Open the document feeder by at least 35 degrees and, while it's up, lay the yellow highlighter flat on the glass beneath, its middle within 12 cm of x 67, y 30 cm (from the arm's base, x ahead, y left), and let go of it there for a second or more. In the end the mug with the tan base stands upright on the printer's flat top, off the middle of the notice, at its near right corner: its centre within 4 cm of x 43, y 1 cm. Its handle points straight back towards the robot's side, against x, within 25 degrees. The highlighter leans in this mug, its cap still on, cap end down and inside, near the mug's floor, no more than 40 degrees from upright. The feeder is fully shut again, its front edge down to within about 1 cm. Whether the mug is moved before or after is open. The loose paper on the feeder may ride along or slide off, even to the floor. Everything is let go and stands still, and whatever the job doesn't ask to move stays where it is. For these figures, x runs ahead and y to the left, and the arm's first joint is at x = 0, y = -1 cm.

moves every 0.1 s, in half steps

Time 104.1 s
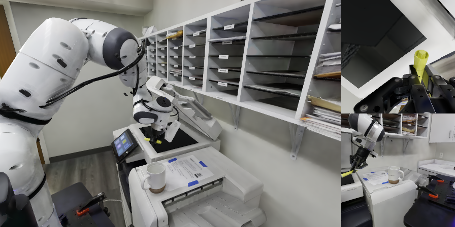C519 R477622482483585550459540418016e454490376

R540538595517500506490e561588531
R544542591513500504490
R545540582511502504490
R543534574508502503490
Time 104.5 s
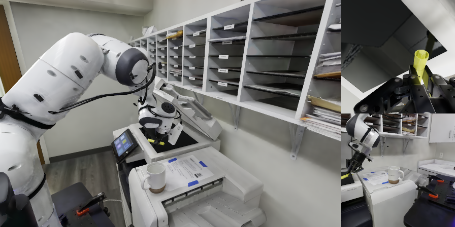C519 R481629491482583553459543419016e459500380

R538526565507502503490
R533524556505502503490e523558519
R525520549505502503490e522550513
R522516541505504505490
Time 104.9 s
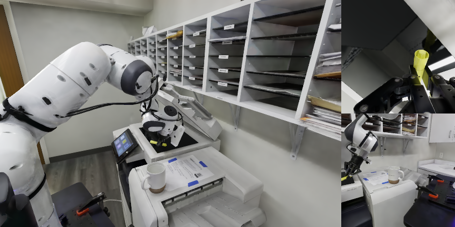C519 R483634495483583553461544419016e461507383

R522512537505506505490
R521508535505506505490
R521506533505506505490
R521506531505506505490
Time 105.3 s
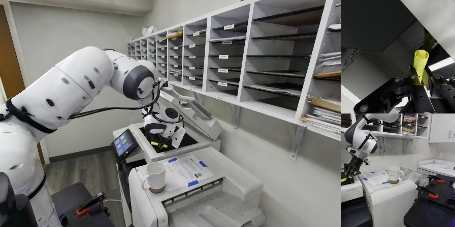C519 R485637497482583554460544419016e463510384

R519504530505504505490
R516500528505504505490
R516496526505504505490
R514492524505504505490
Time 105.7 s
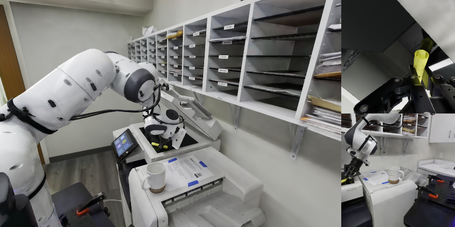C519 R485639497482582554460544420016e463512385

R514490524505504505490
R511490523505504505490
R511490523505504505490
R509492519503504506490
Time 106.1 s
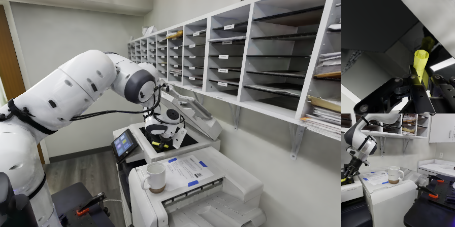C519 R486638499483582555459545421016e463513385

R506494513
R503498506
R498498502
hold
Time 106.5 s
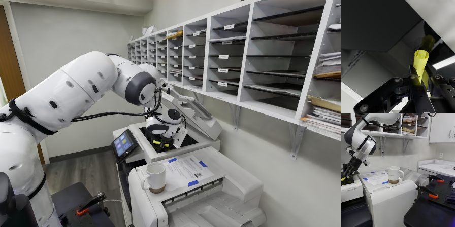C519 R487638500482581556457544421016e464514385

hold
hold
hold
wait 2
R500500498500500498514
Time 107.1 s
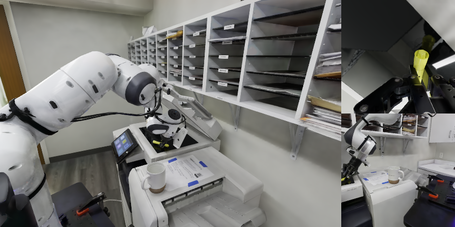C519 R487638501481581556457544421016e464514385

R500500498500500498513
R500500498500500498513
hold
hold
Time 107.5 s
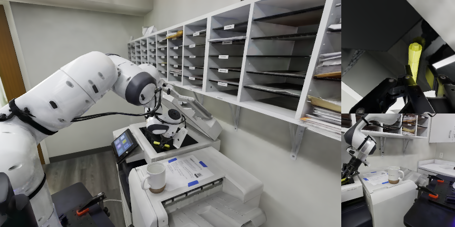C519 R487638501481581556457544421029e464514385

hold
hold
hold
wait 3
R503490492
